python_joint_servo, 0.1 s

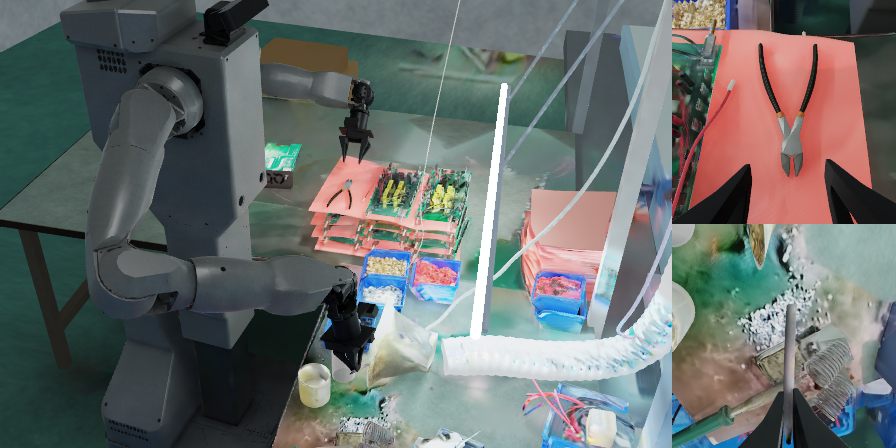R joints -59 -67 85 108 -3 -50 48, 519 -319 173, 22 -4 -97, 96 -17 22, 6. L joints -50 44 40 -108 12 -11 90, 239 485 206, 7 -70 -71, -100 -9 -1, 45. Camera 881 -1455 1362, -28 78 -56, 94 34 0
right.servo_j([-1.028, -1.168, 1.488, 1.882, -0.049, -0.869, 0.831])
right.gripper.move(0.006)
left.servo_j([-0.864, 0.768, 0.705, -1.885, 0.201, -0.200, 1.564])
left.gripper.move(0.045)

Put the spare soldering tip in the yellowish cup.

right.servo_j([-1.134, -1.187, 1.666, 2.030, 0.282, -0.877, 0.988])
right.gripper.move(0.001)
